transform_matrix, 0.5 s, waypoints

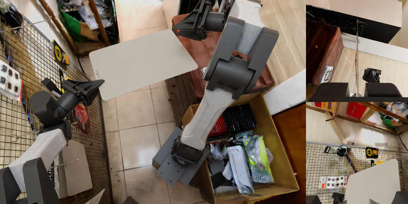R 254 -526 317, 92 21 -33, -24 -36 -90, 41. L 358 -232 260, 5 -99 -13, 22 -12 97, 2. Camera 53 -116 889, 19 -26 -95, -79 -61 1
right matrix: 0.307 -0.243 0.920 0.254 -0.911 -0.355 0.210 -0.526 0.276 -0.903 -0.330 0.317; gripper: 0.041
left matrix: 0.974 0.222 0.050 0.358 0.078 -0.120 -0.990 -0.232 -0.214 0.968 -0.135 0.260; gripper: 0.002

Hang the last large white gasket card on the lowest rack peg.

right matrix: 0.595 0.058 0.802 0.309 -0.437 -0.813 0.383 -0.433 0.675 -0.579 -0.458 0.217; gripper: 0.040
left matrix: 0.901 -0.315 0.297 0.297 0.082 -0.549 -0.832 -0.153 0.425 0.774 -0.469 0.170; gripper: 0.000
